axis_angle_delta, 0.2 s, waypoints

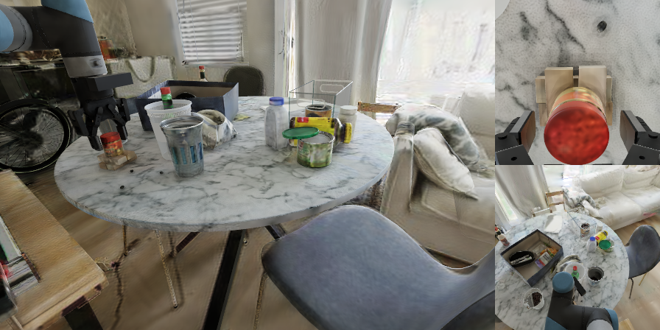R 327 -13 67, 0 0 -100, -97 -26 0, 65. Camera 105 -648 273, 68 57 -46, 62 -78 -5

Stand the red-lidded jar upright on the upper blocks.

position: 0.0 -0.1 5.1; gripper: 8.5
